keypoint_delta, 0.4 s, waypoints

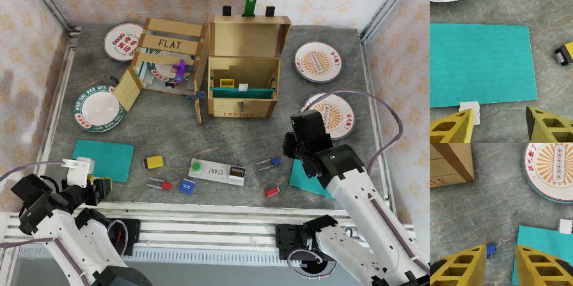R 226 711 241, 7 87 49, 99 2 -17, 28. L -358 782 147, 19 79 59, 98 -12 -16, 49. Camera 844, -1 95 32, 100 1 0

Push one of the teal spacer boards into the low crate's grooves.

R500500500495500501504500499 L478525502478508510468492505
